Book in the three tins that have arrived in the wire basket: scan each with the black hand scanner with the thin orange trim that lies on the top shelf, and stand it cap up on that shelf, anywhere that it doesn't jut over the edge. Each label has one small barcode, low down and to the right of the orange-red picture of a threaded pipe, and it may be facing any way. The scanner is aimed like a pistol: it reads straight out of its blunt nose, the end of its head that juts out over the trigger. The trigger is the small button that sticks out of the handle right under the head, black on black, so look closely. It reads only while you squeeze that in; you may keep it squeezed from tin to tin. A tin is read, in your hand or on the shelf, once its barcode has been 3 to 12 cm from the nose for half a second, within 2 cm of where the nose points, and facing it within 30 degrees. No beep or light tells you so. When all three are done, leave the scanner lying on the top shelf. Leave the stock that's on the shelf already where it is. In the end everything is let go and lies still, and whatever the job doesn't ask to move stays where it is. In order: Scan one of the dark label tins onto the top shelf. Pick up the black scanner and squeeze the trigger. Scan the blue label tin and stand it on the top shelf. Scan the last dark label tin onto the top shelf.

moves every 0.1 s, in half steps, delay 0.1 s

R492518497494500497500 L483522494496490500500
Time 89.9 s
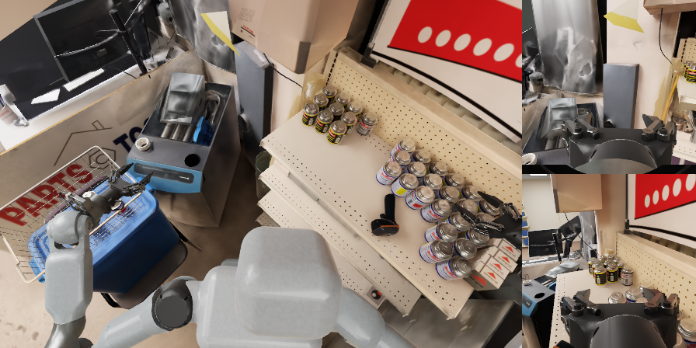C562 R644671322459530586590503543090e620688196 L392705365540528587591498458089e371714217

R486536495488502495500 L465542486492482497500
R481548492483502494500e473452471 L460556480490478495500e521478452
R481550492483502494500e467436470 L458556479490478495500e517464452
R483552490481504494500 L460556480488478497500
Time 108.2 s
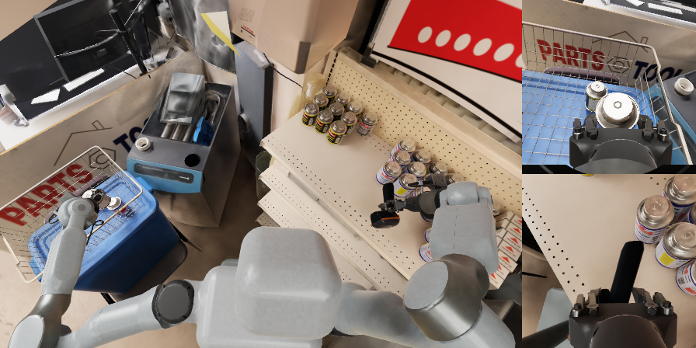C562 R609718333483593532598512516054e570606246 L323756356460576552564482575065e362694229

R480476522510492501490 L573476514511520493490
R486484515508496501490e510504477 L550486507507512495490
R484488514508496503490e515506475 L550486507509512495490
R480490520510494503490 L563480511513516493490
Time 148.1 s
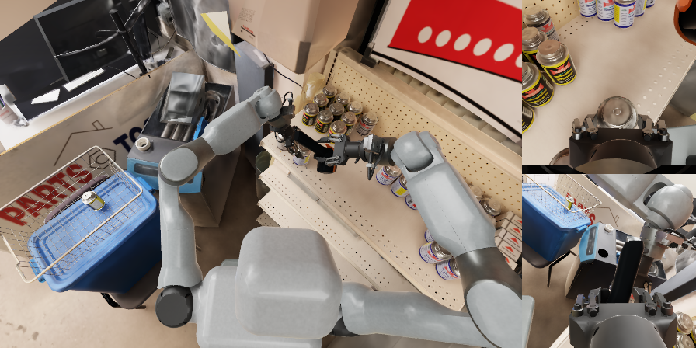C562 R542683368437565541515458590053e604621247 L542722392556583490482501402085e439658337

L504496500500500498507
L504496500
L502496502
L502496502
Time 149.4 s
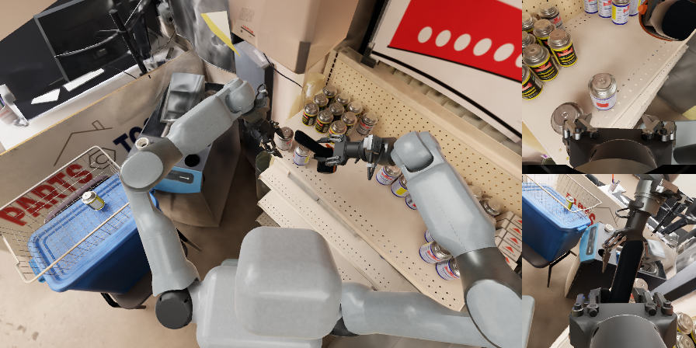C562 R542683368437565541515458590053e604621247 L518707387555583494490499401088e418646326

L441512486498486504500
L425512486497482506500e451468455
L451510487498488504500e476462459
L449512489499488506500
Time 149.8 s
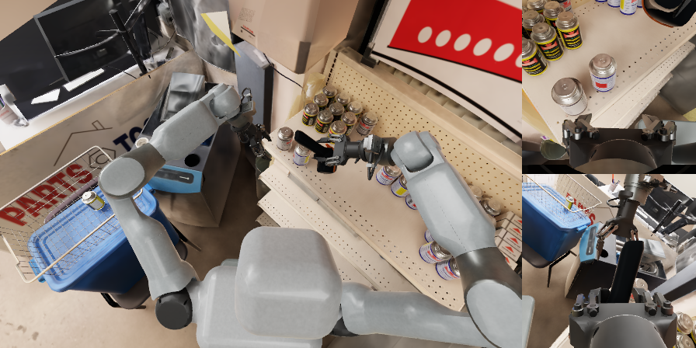C562 R542683368437565541515458590053e604621247 L505709384554584498501497400088e408643318

L435516491499482506500
L425516490499478506500
L451512489498486504500e484468460
L453512487498488504500e492460457
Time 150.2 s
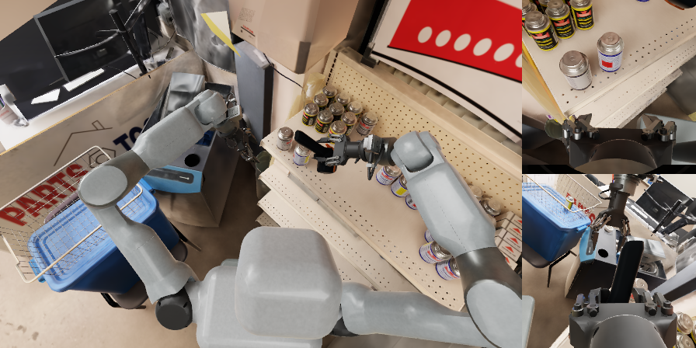C562 R542683368437565541515458590053e604621247 L495711383552585503513496401088e401640312

L434516493499482506500
L422518492500478504500
L448514493500486504500e486478462
L453514489498486504500e496470461
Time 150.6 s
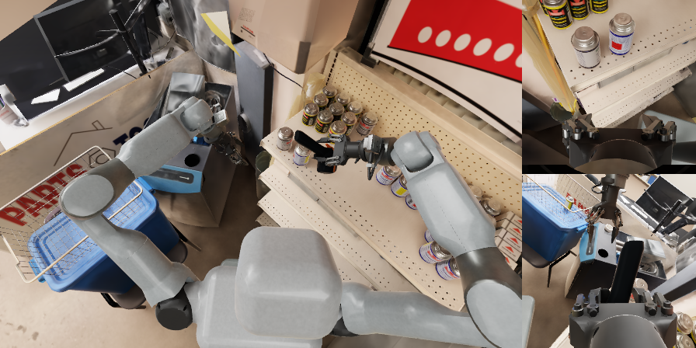C562 R542683368437565541515458590053e604621247 L482714382549587509525496403088e396637304

L438518493499480506500
L424520494500476504500
L451514491500486502500e492480463
L453514491500486502500e502472462
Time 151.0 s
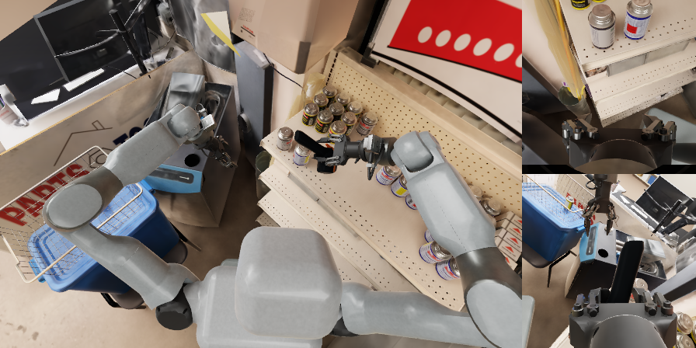C562 R542683368437565541515458590053e604621247 L471717381546588515538497407088e393634296

L434518493500480504500
L424520492498476502500
L450514493498484502500e499482468
L452514493500486502500e509472469
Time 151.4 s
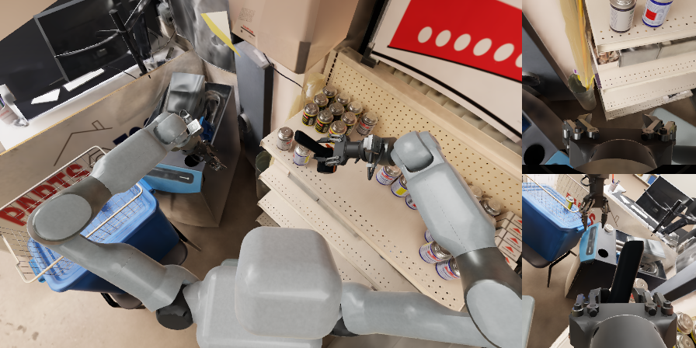C562 R542683368437565541515458590053e604621247 L459720381542588521550496414088e390632289

L436518493500482504500
L425522490498478502500
L450514493498484502500e507482473
L452514493500484502500e517472474
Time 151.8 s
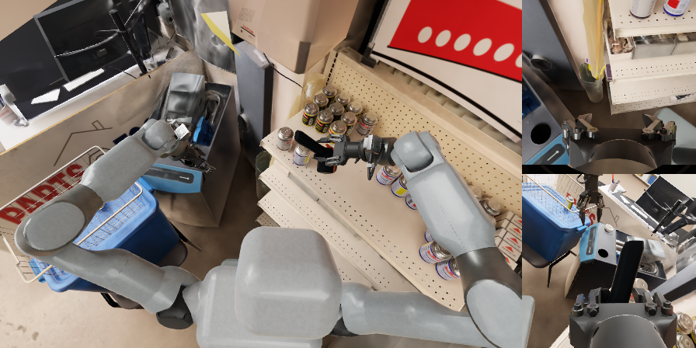C562 R542683368437565541515458590053e604621247 L446723380537589526562497421088e389629282

L436518493500480504500
L425524488498478502500
L451516491498484500500e514480481
L453514491498484500500e528472485
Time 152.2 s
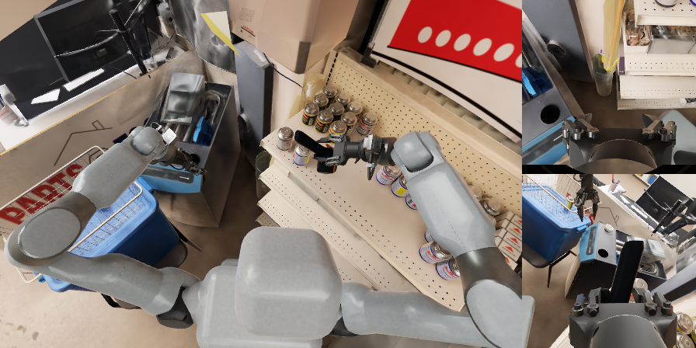C562 R542683368437565541515458590053e604621247 L435727379534589530571497429088e390627278

L437518491498482504500
L425524490498478504500
L450516493498484502500e521480490
L451516491500484500500e533474495
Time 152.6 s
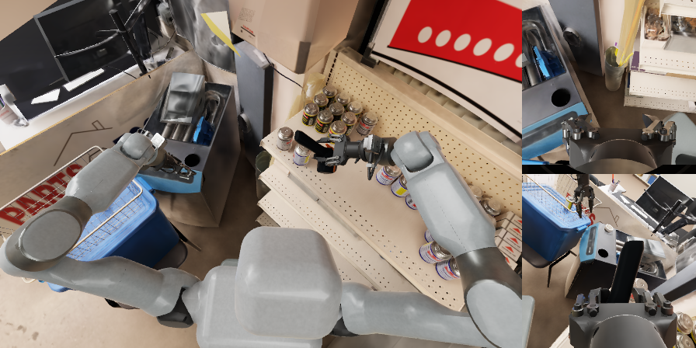C562 R542683368437565541515458590053e604621247 L424730377528590533579497439088e392624275

L437520489498482502500
L425526486496478502500
L450514493500484502500e522484502
L448514495500484502500e532480505
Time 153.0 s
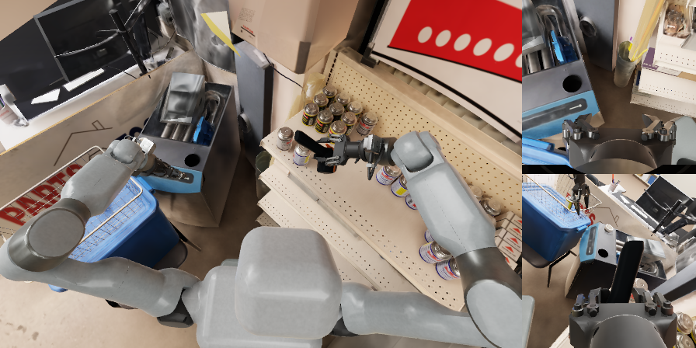C562 R542683368437565541515458590053e604621247 L411734376523590536587498451088e395622274

L437520489498482504500
L425528488498478502500
L448516493498484500500
L448514493498484500500e519490512
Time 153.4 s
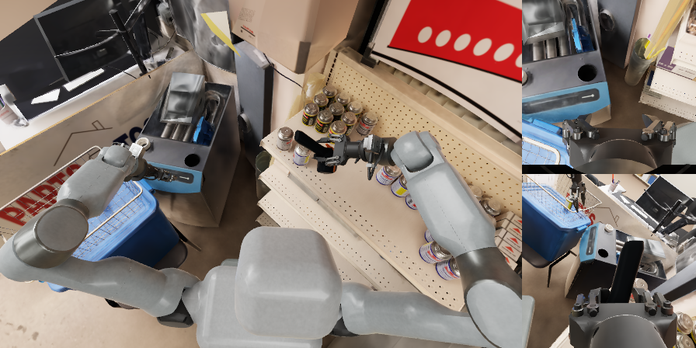C562 R542683368437565541515458590053e604621247 L400738374518591537592498461088e397620275

L438516493500480502500e522490516
L423524488498478504500
L447518492498484502500
L448518493500484502500
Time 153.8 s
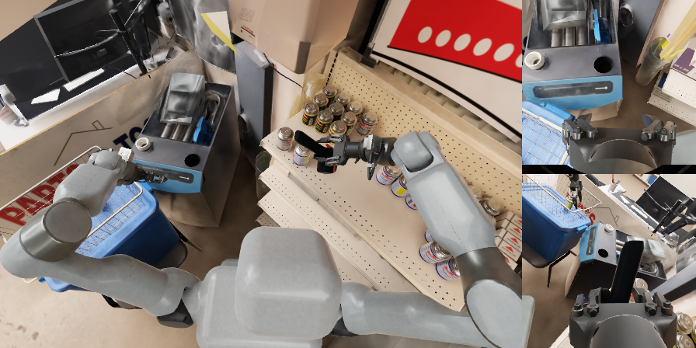C562 R542683368437565541515458590053e604621247 L388741373512591539597499474088e398620277

L439520491500480502500e503502512
L427524488500478500500e502504518
L447516492500486502500
L447516492498484502500
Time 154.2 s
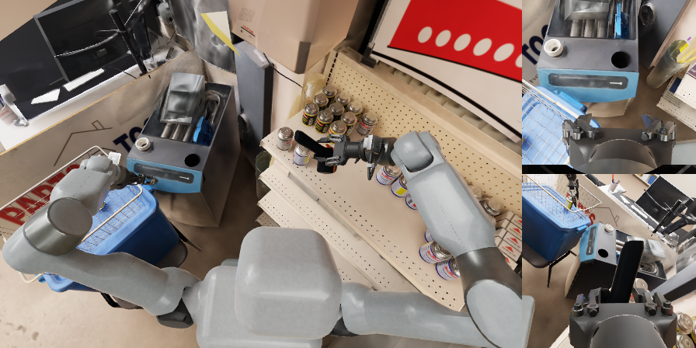C562 R542683368437565541515458590053e604621247 L376745371506592540599499487088e397622279

L439520491500480502500
L425526488500478502500
L449518491500486500500
L448516493500484502500e498508518
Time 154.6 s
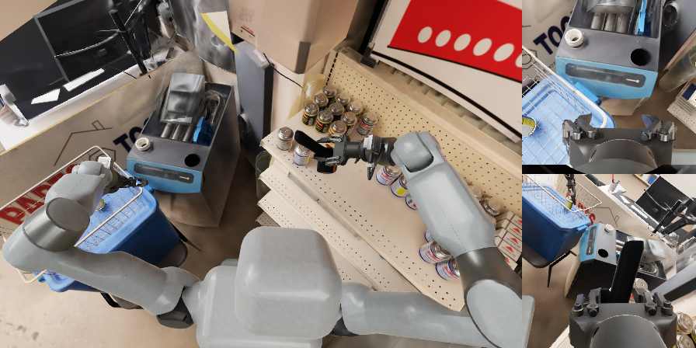C562 R542683368437565541515458590053e604621247 L366749369501592540600499498088e395624280

L439518491500480502500e498510522
L425524486498478502500
L447518492500486502500
L447518492500486502500
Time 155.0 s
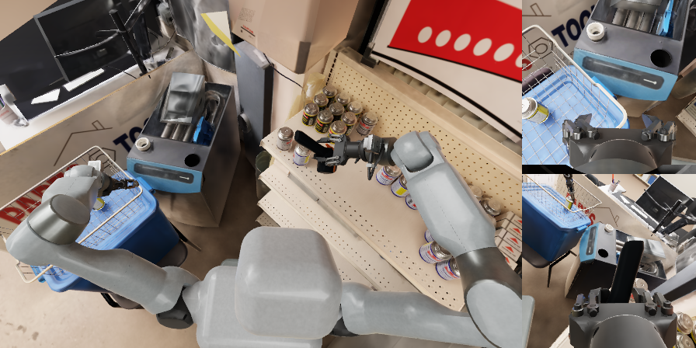C562 R542683368437565541515458590053e604621247 L354753367495592539599500511088e393626283

L439520491502482502500
L425524486500478502500
L449516491500484502500e494514517
L447516492500484502500e494514517
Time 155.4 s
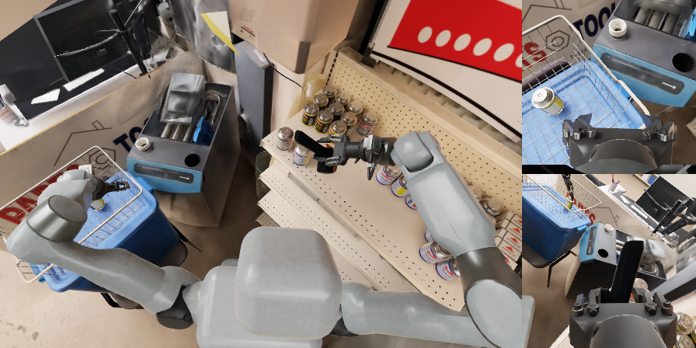C562 R542683368437565541515458590053e604621247 L343757366490591539597501524088e389630284

L437520491502482502500
L425526486502478502500
L449518491500484502500
L449516491500486502500
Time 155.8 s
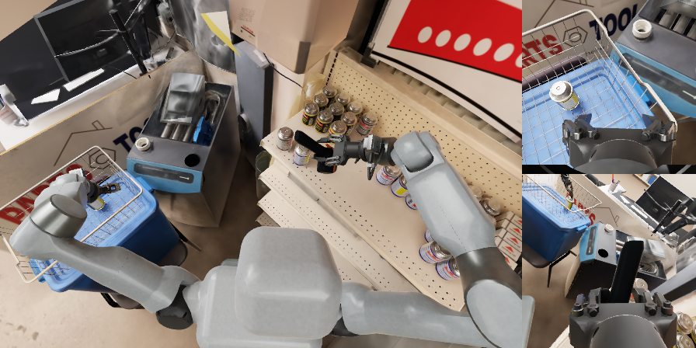C562 R542683368437565541515458590053e604621247 L331761364484591538593502536088e386635287

L439518491502482502500
L427526486502478502500
L449516491502486502500
L448516493502486502500
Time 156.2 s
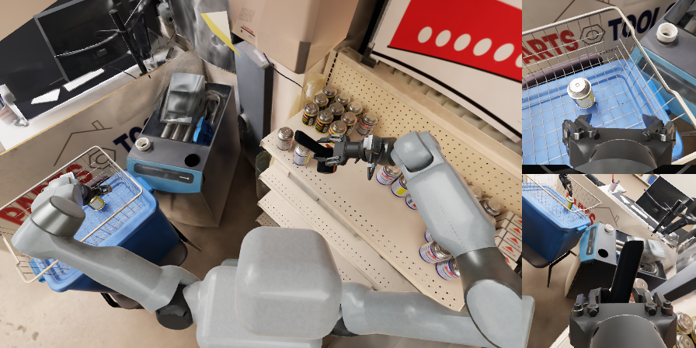C562 R542683368437565541515458590053e604621247 L319765362478590537588502548088e382640288

L443516492502482502500
L445520488500484502500
L456514493502488502500
L470508497502492502500
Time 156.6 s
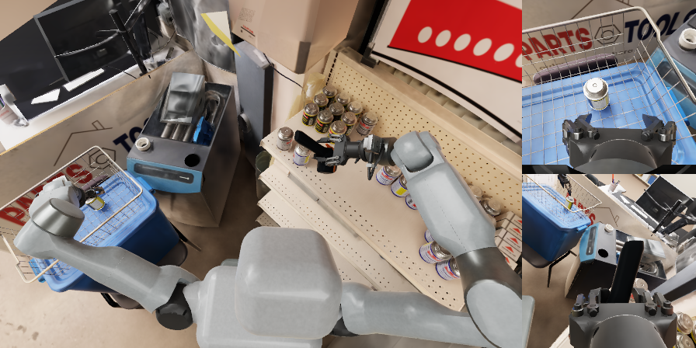C562 R542683368437565541515458590053e604621247 L310768361473590535583502556088e379645288

L474508497502492502500
L476506499502492502500e482518484
L478506498500494502500e480518480
L486504501
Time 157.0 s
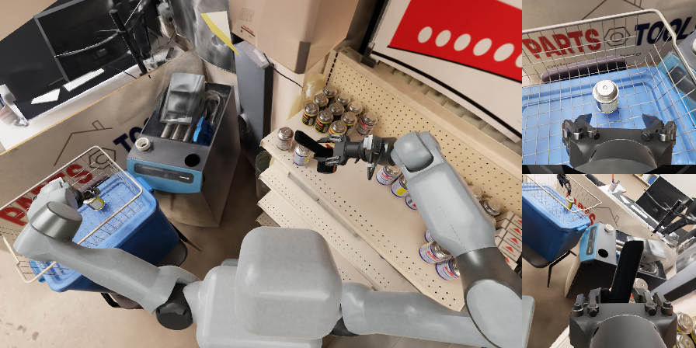C562 R542683368437565541515458590053e604621247 L305771360470589534580503560088e376648287

L486500503502496500500
L486504499
L486506497500496500500
L486504499500496500500
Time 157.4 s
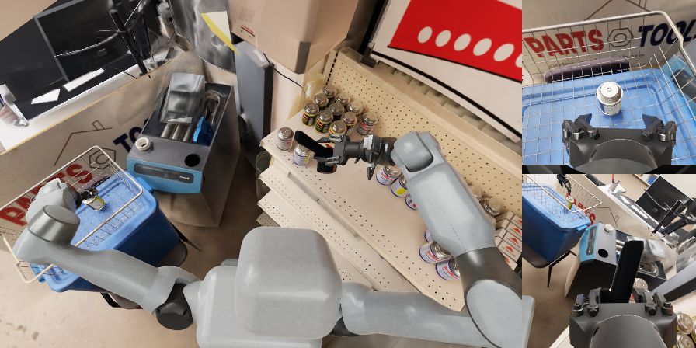C562 R542683368437565541515458590053e604621247 L303771360469589534578503562088e374650286

L492502499e489508487
Le491504487
hold
hold
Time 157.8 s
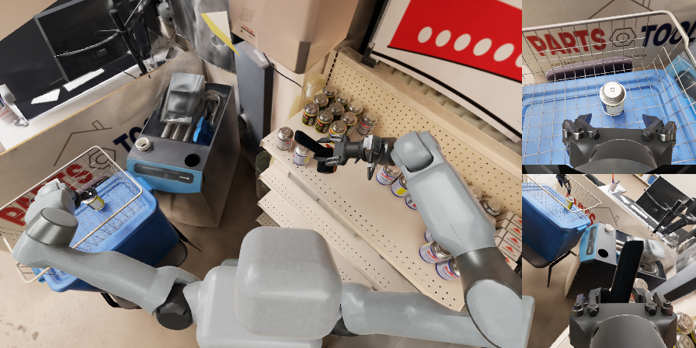C562 R542683368437565541515458590053e604621247 L302772359469589534577503563088e373652285

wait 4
L484512514504496504500
L469526529507492509500
L460542534509490509500
L458546538509490509500e472570503
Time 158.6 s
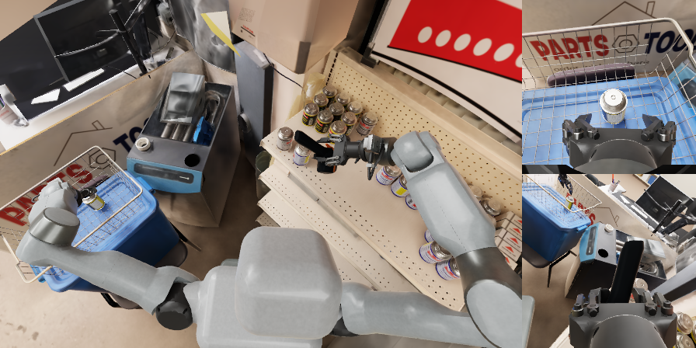C562 R542683368437565541515458590053e604621247 L296777365462585536574504567088e370659286

L460540534509492509500e472568497
L469548529510494505500
L473556523506494505500
L478560514504496504500
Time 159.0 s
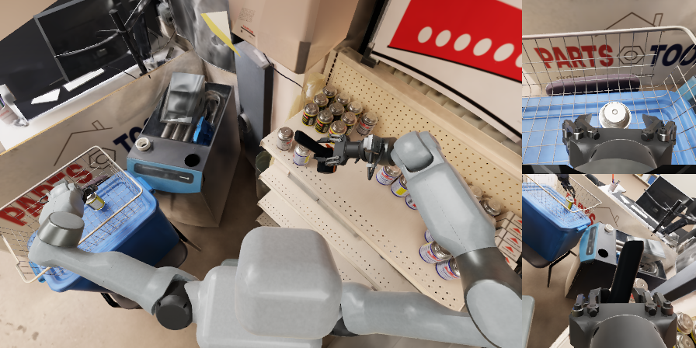C562 R542683368437565541515458590053e604621247 L290785371458582539571503570088e367669288

L485536506e490542501
L492530499e489536491
L494532501
L498534500
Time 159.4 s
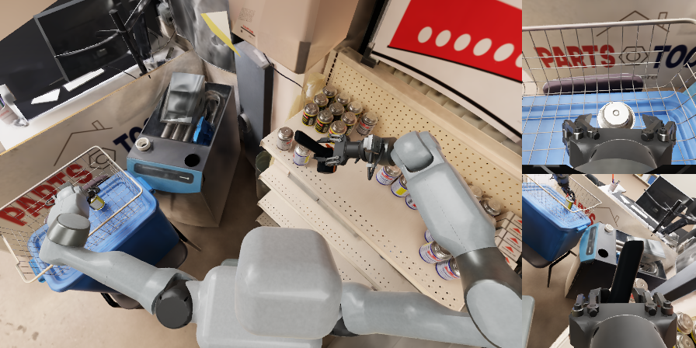C562 R542683368437565541515458590053e604621247 L288793372456581539571504571088e366677290

L496528500
L498520502
L498516502e494522495
L498516502e493522491
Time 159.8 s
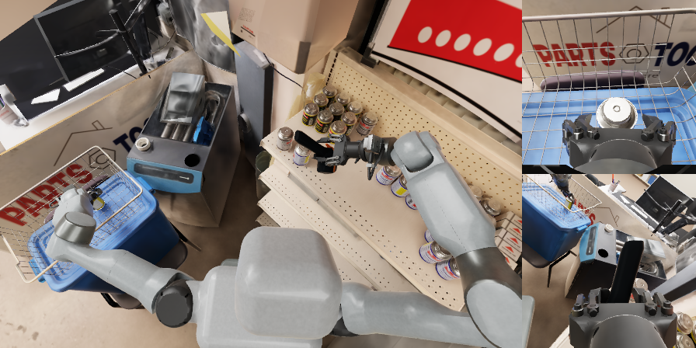C562 R542683368437565541515458590053e604621247 L288797372456581539571504570088e367681292

L498518498
L496516498
L498516500
L500508502
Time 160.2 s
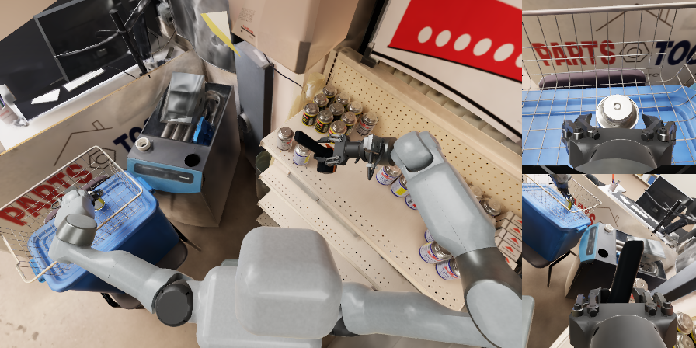C562 R542683368437565541515458590053e604621247 L287800372456581539570504571088e366684292

hold
Le497506492
Le497506492
L498504496
